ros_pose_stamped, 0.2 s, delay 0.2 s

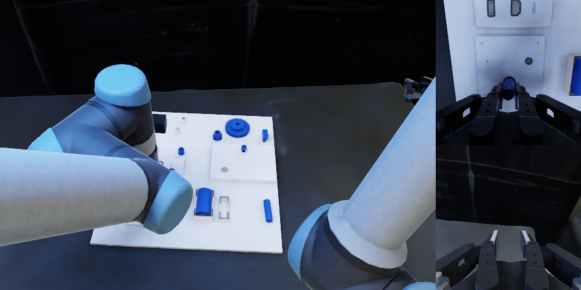R 512 -493 172, 89 -6 -45, -2 -99 10, 30. L 347 124 64, 0 1 -100, -15 -99 -1, 15. Camera -101 42 717, 65 -9 -75, -12 -99 2
right_pose: {position: {x: 0.5116, y: -0.4930, z: 0.1724}, orientation: {x: 0.850, y: 0.018, z: 0.524, w: 0.048}}
right_gripper: {position: 0.0300}
left_pose: {position: {x: 0.3469, y: 0.1237, z: 0.0640}, orientation: {x: -0.997, y: 0.075, z: 0.000, w: 0.003}}
left_gripper: {position: 0.0151}

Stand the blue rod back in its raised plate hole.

right_pose: {position: {x: 0.5114, y: -0.4932, z: 0.1724}, orientation: {x: 0.850, y: 0.018, z: 0.525, w: 0.049}}
right_gripper: {position: 0.0302}
left_pose: {position: {x: 0.3479, y: 0.1228, z: 0.0718}, orientation: {x: -0.997, y: 0.075, z: -0.002, w: 0.002}}
left_gripper: {position: 0.0000}
